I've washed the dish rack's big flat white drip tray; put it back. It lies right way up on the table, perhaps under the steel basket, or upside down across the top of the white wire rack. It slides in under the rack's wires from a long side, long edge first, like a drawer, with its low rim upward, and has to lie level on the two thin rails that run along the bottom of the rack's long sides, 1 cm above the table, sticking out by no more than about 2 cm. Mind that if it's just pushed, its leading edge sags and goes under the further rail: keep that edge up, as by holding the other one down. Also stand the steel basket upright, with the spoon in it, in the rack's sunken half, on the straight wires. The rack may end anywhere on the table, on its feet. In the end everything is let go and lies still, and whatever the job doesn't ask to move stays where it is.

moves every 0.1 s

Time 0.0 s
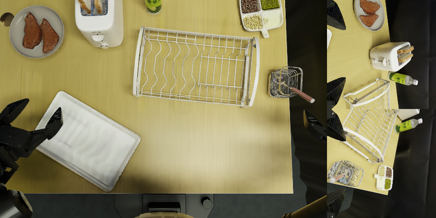C585 R615659271469559575593502536093e577650170 L419657270521559578597499475092e428647153

R499503503499502500494 L494505499496502500494
R497506505498504500494 L487511498493504500494
R491511512496509499480e501499495 L471522498485507501480
R489515517494512498483e503499496 L460533495478510502483
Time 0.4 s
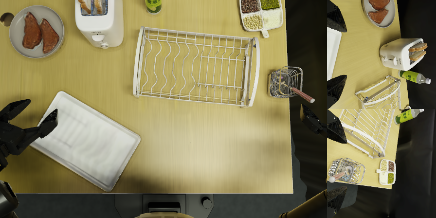C585 R614662274479562575597503525081e577650170 L413665268528570566594493467081e415642158

R483519518492512498471 L449535496475511503471
R484520519492513498479 L448538495473512503479
R481517522493513499470e498501521 L449539495473511503470
R482517523493513499479e498501526 L452540494474511503479
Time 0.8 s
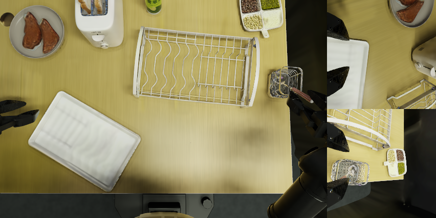C585 R609671281496571570600502503049e575650175 L395680266536588531587480456049e390626172

R485514520493511498476 L462539492478510502477
R486513518494509499484 L469539491481508502486
R490508513497506500486 L484538490486505501487
R493505509498503500492 L494537491491503501492
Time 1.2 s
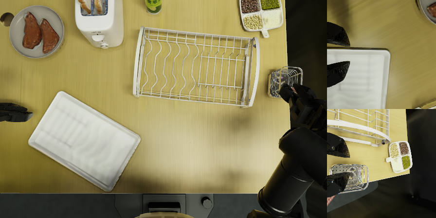C585 R605676286505576565600500491028e573650184 L385695262536593506583471453029e383617184

R498503503 L504532492496502500495
R499501502 L509527492
Re494501502 L508518494
Re493501502 L505512495
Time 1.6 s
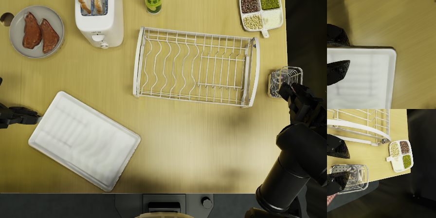C585 R605676287506577564600500491026e572650185 L387704260537593503582469453026e386621185

L501505499
L500502499
hold
hold
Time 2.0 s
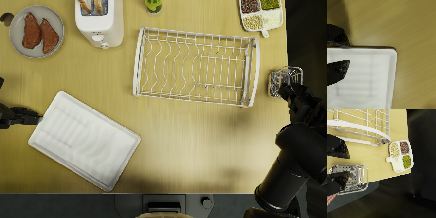C585 R605676287506577564600500491026e571650185 L388705260537593503583469453026e386621184

hold
hold
hold
hold
Le492488503
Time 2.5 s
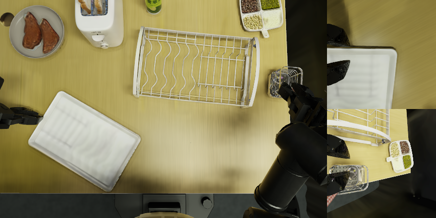C585 R605676287506577564600500491026e571650186 L388705260537593504582469453026e386620185

Le484475505
L496499499e482468508
L496500499e483466510
L493501497e484462512
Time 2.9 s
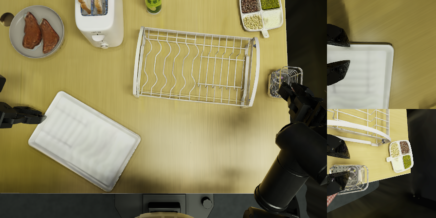C585 R605676287506577564600500491026e571650186 L391705260540592504581467452026e380611187

L488501497499499504500e484458513
L485501497499499504500e487461513
L486501497500498503500
L489500497500497502500
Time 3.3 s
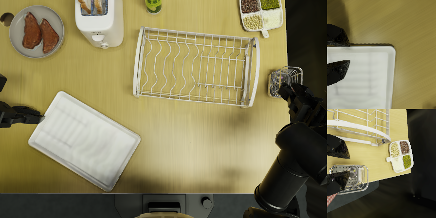C585 R605676287506577564600500491026e571650186 L389705260537593502581469451026e377604190

L493500498500497501500e494482504
L498499499e496485504
L498500497
L500501497
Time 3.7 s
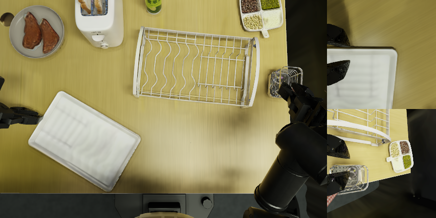C585 R605676287506577564600500491026e571650186 L387705260536593503582469452026e376601190

hold
hold
hold
hold
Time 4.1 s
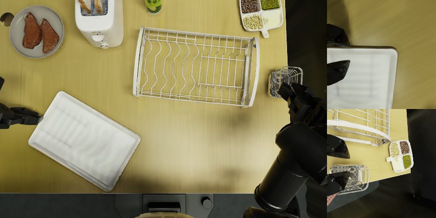C585 R605676287506577564600500491026e571650186 L388705259537593503582469453026e376600191

hold
hold
R500505503 L500504500
R500510506 L500508500
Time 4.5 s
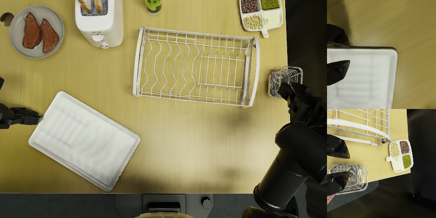C585 R605677288506577564600499491026e569650186 L387706259537593503583469453026e376600191

R500520510500501501500 L501514499
R502527514 L502517499
R501528515 L502515499
R503524514 L501510499500499500500
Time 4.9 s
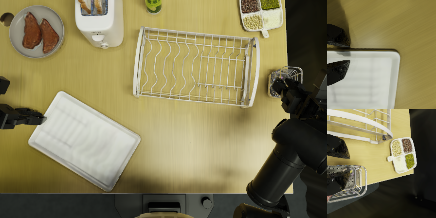C585 R605687294506576564600500490026e565651188 L388711259536593503583469453026e378604192

R502521513500501500494 L500506500
R502520512500501500494 L501504499
R501514508500500500494 L501503500499500500488
R501509505 L499503500499500500488
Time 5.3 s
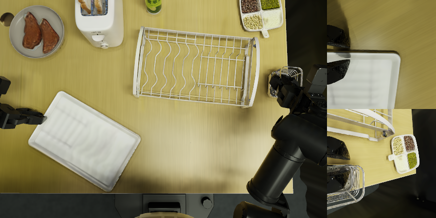C585 R606694298507576564599500490020e565650189 L387712260536593503583469453021e378605192

R500504503500500500479e511500497 L500503499500500499486
R500501501500500501480e514500495 L501503499500500500491
R501500498499500500487 L501503498499500500486
L501502498499500500489
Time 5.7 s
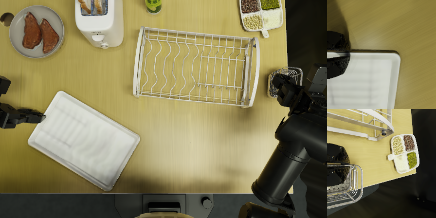C585 R606694299506576564599501489003e569650188 L387713260537593503583469453009e378605192

L501502498500500500492
Re510500494 L501502499500500500492
R499498499e513499494 L500501498500500500492
R500494499 L500501498
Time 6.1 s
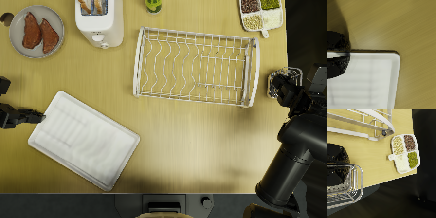C585 R606694298506577564599501489003e571650188 L387713260537593504583469453009e378605192

R500485501 L500499499
R500475502 L500496499
R500467504 L501494499
R501465504 L501492500
